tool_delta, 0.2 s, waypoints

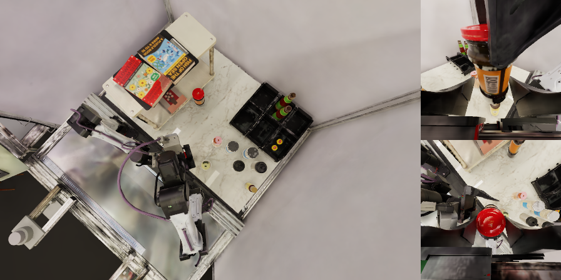R -132 701 16, -14 80 59, 97 -1 24, 67. L -122 791 13, 99 -17 0, 1 2 -100, 86. Camera 1024, -1 99 13, 100 1 0

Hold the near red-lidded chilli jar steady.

R501500501500500500477 L500499500500500500499
